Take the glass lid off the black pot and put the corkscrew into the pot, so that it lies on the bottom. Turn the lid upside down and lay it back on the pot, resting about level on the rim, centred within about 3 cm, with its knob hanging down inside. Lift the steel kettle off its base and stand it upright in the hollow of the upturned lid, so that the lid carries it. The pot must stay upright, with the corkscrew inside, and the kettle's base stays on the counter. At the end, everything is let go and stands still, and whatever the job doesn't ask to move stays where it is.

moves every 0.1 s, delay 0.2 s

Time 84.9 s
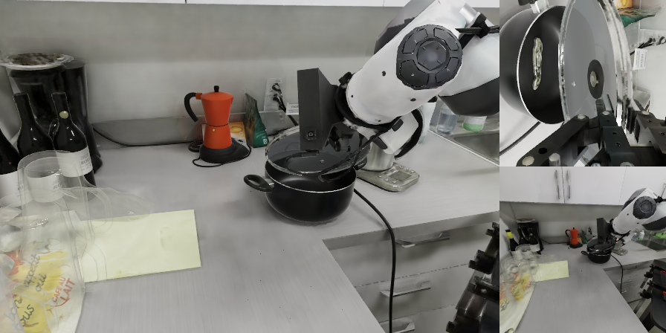C528 R544560416492555583496416555016e634442348

R504487506504502499490
R502496501
R500502498
R499504498
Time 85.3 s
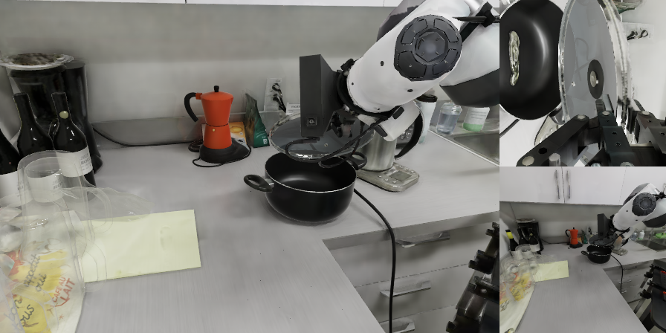C528 R546554419494550586497413550016e635442345

R499504498
R498503499
R498503499
R498502500
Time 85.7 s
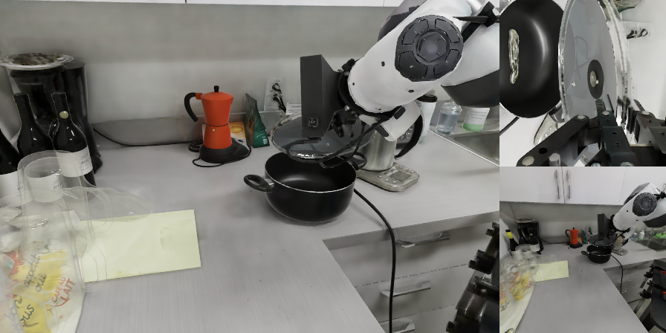C528 R546554418494550586496413550016e635442345

R498502500
R498502500
R498502501
R498501501
R498501501
R498500501
R498499501
R498499501
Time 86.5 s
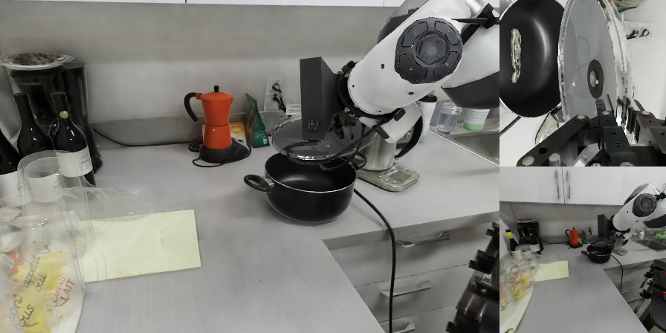C528 R546555418495550586496414550016e635442346

hold
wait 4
R500498501499504501490
R500497501498507501490
R498493502496513502490
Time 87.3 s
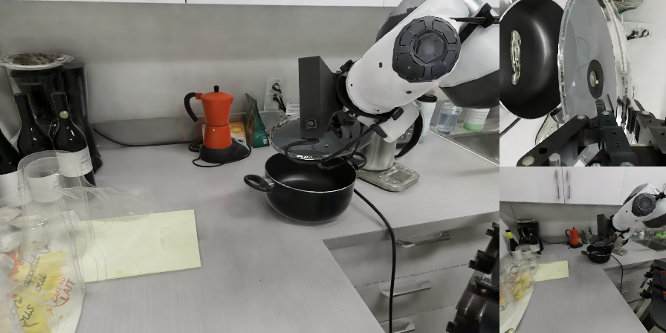C528 R546555418495550586497414550016e635442346

R496491502494517502490
R495490503493520502490
R493489503492522502490
R493490503491523502490
